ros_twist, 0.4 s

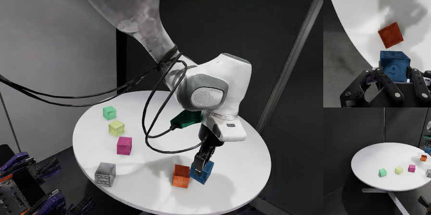R 525 -393 114, -1 2 -100, 100 3 -1, 49. Camera 105 -494 517, 74 50 -45, 60 -79 11

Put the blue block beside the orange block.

twist: {linear: {x: -0.001, y: -0.005, z: -0.009}, angular: {x: 0.00, y: 0.00, z: -0.01}}
gripper: {position: 0.009}
